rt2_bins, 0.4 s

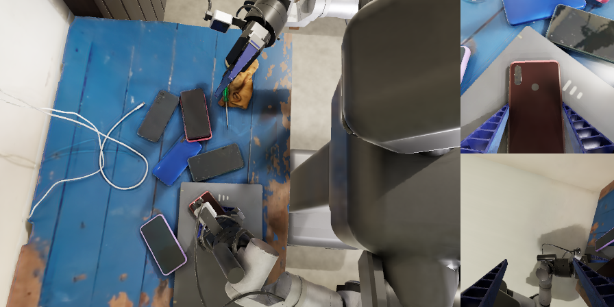R 289 -150 334, 47 87 17, 34 1 -94, 95. L 305 122 35, 39 -42 -82, -74 -68 0, 76. Camera 257 132 917, 1 -22 -97, -100 -8 1

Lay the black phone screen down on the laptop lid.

0 128 128 128 128 128 128 19 129 127 126 128 127 128 170
